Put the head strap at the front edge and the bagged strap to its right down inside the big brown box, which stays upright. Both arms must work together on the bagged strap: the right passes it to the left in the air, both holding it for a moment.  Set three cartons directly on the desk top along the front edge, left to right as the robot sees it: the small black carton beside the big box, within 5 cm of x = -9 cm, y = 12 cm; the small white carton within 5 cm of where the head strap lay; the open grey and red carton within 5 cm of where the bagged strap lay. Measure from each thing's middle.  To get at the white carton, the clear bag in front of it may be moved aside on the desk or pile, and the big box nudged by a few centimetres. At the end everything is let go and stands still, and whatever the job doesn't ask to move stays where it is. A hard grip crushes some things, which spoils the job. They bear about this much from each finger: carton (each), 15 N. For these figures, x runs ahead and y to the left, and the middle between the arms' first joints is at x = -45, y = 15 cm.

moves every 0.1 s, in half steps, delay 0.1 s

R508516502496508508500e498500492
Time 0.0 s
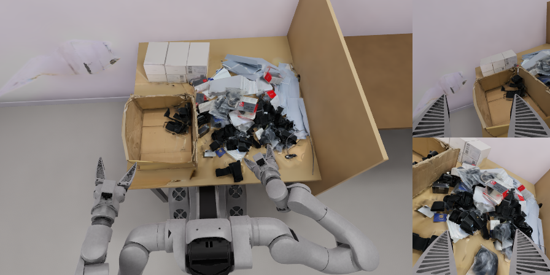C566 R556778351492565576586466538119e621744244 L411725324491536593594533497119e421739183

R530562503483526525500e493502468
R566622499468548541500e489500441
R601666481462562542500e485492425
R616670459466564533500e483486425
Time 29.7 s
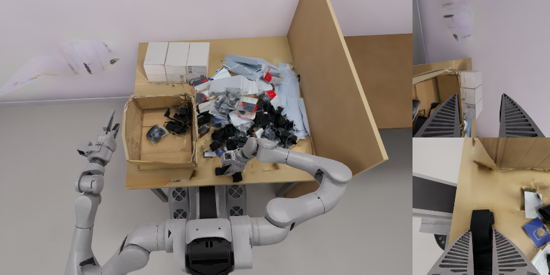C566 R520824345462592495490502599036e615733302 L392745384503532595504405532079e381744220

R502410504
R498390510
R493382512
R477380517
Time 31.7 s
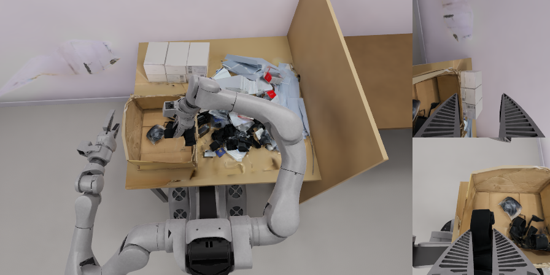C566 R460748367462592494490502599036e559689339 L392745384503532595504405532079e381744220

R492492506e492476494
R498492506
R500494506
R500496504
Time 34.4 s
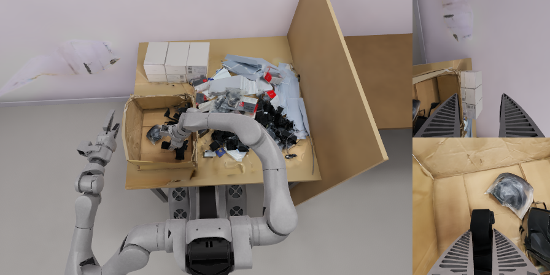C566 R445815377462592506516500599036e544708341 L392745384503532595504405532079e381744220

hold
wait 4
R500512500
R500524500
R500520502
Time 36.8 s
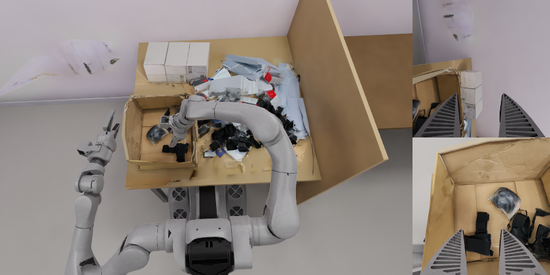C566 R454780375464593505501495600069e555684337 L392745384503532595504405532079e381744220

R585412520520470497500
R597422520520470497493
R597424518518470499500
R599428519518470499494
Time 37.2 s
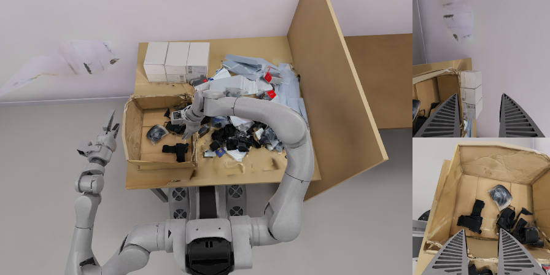C566 R473766378465593509479483596060e571673330 L392745384503532595504405532079e381744220

R599428519518470499500
R587432516516472499495
R577438514514476499500
R546460508510486500500
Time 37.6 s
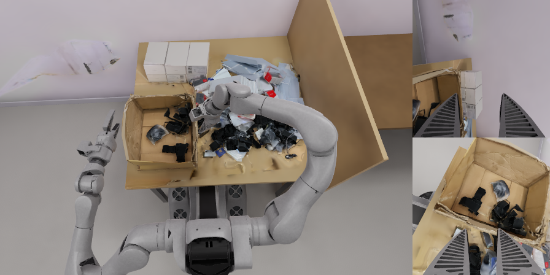C566 R491755380464593511460474588053e585669323 L392745384503532595504405532079e381744220

R518478507506496500500
R508490504
R508494504502498498500
R510494502
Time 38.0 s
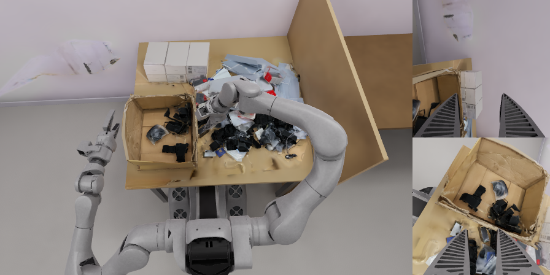C566 R493753380463592512458472587053e590669320 L392745384503532595504405532079e381744220

R510494504
R510492506502498498500
R510492504
R508492504504498500500
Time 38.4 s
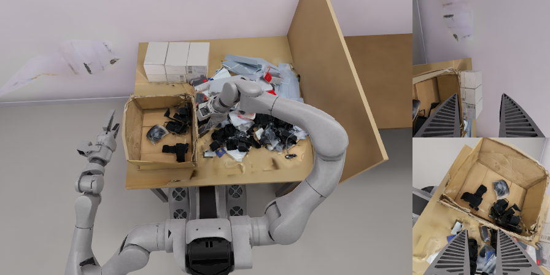C566 R494752380464592511457473586053e590669320 L392745384503532595504405532079e381744220

R510492506
R508492506
R508492506502498498500
R506494504
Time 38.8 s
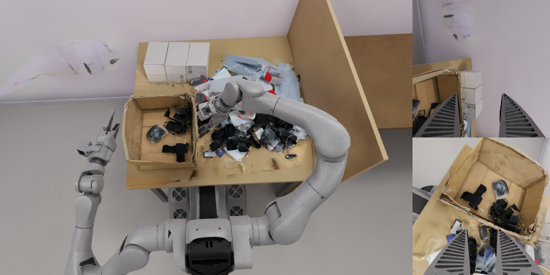C566 R495752380463592512457472585053e591669319 L392745384503532595504405532079e381744220

R506494504
R504494504
R504496504
R504496504
R504496504
R504496502
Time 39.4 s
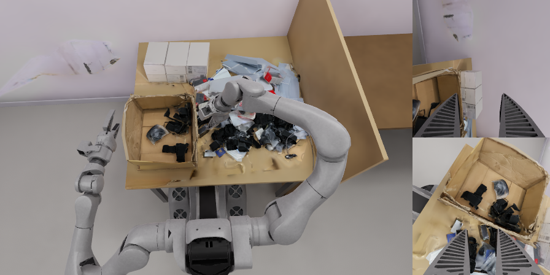C566 R495751381464592512456472585053e591669319 L392745384503532595504405532079e381744220

hold
hold
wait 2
R501526520504498500500e500512508
R507596560508494498500e495544530
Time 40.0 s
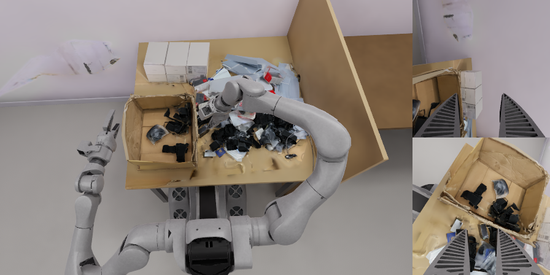C566 R496752383464592514456470584053e591672321 L392745384503532595504405532079e381744220

R512684583512486499500e490582554
R515742561508478498500e487608559
R509736514502474498500e488606549
R503670486498482500500e491578532
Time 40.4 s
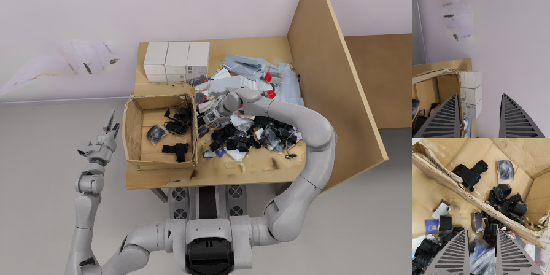C566 R500791397464592517444464575053e590684328 L392745384503532595504405532079e381744220

R497582482498492502500e495538514
R496524492
R496504498
R496504496
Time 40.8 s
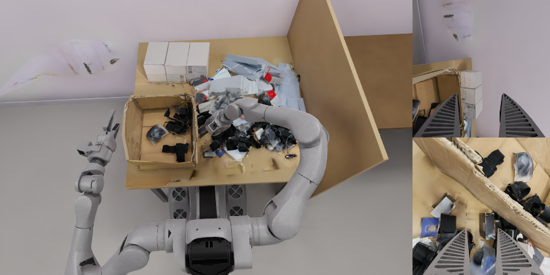C566 R500801395463591515442464573053e589691330 L392745384503532595504405532079e381744220

R496504496
R498504498
hold
hold
hold
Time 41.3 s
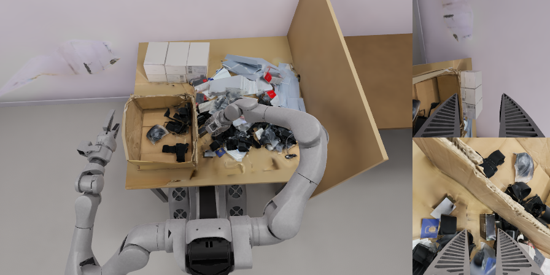C566 R500801395462591515442464573053e588691331 L392745384503532595504405532079e381744220

hold
R492508504
R486518507
R486514507
R486514509
R483518511
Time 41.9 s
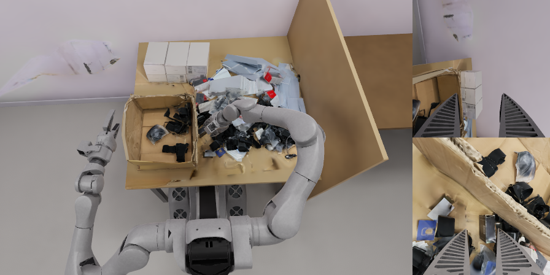C566 R498804396463592515442464573053e586693333 L392745384503532595504405532079e381744220

R481522511
R480522509498498500500
R478522509
R488514503
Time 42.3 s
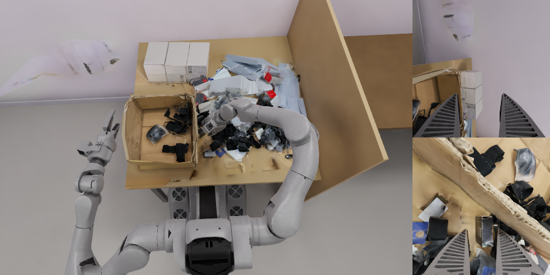C566 R494808399462592515441464573053e583697335 L392745384503532595504405532079e381744220

R490516504
R486518507
R484524505
R482524505
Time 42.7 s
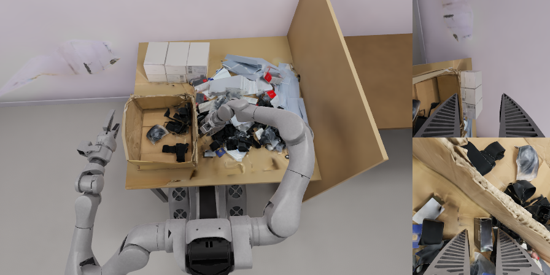C566 R492812400463592514441465573053e580700336 L392745384503532595504405532079e381744220

R482524507
R484522507
R486524505
R484526505
